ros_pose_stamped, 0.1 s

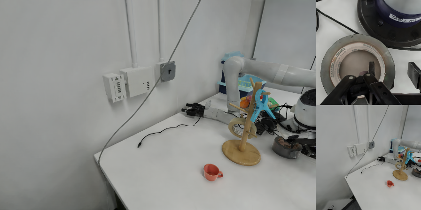R 466 -322 43, -4 -48 -88, -100 4 2, 53. Camera 439 472 547, 71 -54 -45, -62 -78 -4
pose: {position: {x: 0.4660, y: -0.3220, z: 0.0427}, orientation: {x: 0.672, y: -0.697, z: 0.166, w: 0.186}}
gripper: {position: 0.0525}

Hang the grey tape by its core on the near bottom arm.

pose: {position: {x: 0.4682, y: -0.3253, z: 0.0366}, orientation: {x: 0.670, y: -0.695, z: 0.180, w: 0.191}}
gripper: {position: 0.0523}
